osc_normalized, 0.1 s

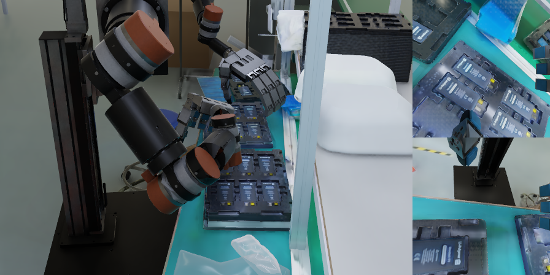R 215 -129 94, -37 -17 -91, -53 -77 36, 137, tips -101 -34 149, -160 -196 130, -132 -216 127, -102 -232 126. L 432 147 85, 10 23 -97, 91 -42 -1, 130, tips -104 40 146, -149 192 134, -120 211 133, -87 220 133. Base. Camera 138 -1597 872, 8 88 -47, 100 -9 0

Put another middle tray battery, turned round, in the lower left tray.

[0.048, 0.082, -0.005, -0.008, -0.005, -0.012, -0.96, 0.000, 0.000, 0.000, 0.000, 0.000, 0.000, 0.000, 0.000, 0.000, 0.000, 0.000, 0.000, 0.005, 0.054, -0.012, 0.030, 0.007, -0.193, -0.94, -0.002, -0.009, 0.002, -0.009, 0.014, -0.008, -0.009, 0.014, -0.008, -0.008, 0.014, -0.006, 0.000, 0.000, -0.002]
